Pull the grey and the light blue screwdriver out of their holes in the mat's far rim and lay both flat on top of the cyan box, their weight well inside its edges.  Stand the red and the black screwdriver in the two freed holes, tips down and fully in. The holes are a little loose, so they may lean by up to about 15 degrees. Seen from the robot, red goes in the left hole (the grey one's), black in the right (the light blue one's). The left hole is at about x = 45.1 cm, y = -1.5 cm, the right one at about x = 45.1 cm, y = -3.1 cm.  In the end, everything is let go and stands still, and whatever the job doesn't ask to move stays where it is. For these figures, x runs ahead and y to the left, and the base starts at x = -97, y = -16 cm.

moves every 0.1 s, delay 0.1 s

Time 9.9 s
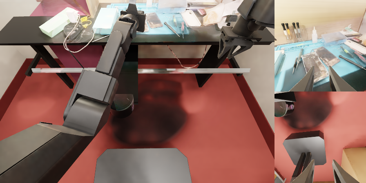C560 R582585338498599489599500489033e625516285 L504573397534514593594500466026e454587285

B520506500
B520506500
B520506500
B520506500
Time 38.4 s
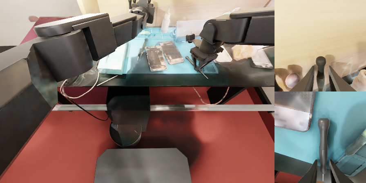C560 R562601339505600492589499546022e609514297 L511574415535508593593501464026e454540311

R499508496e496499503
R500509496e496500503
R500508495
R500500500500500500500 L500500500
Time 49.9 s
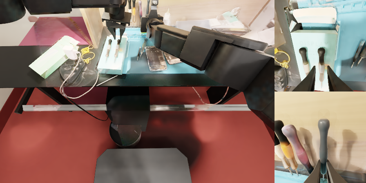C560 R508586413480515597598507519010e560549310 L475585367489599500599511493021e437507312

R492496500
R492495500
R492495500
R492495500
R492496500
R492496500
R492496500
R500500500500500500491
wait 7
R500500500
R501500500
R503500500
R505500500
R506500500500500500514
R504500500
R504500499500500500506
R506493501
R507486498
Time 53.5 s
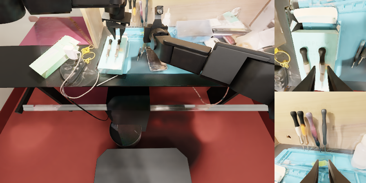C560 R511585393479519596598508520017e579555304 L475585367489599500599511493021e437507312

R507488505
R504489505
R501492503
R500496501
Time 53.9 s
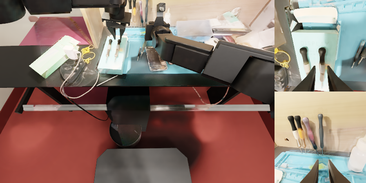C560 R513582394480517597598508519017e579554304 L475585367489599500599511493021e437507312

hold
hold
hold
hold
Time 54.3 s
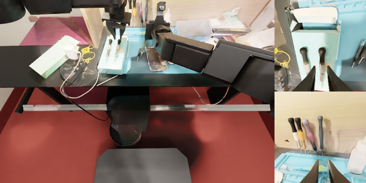C560 R513582394480517597598507519017e579554304 L475585367489599500599511493021e437507312

hold
hold
hold
hold
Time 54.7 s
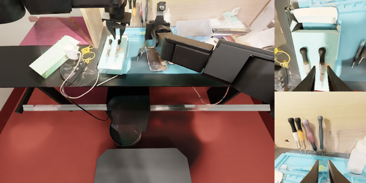C560 R513582394480517597598507519017e579554304 L475585367489599500599511493021e437507312

hold
hold
hold
hold
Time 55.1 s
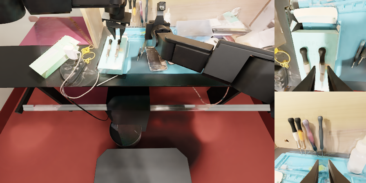C560 R513582394480517597598507519017e579554304 L475585367489599500599511493021e437507312

done
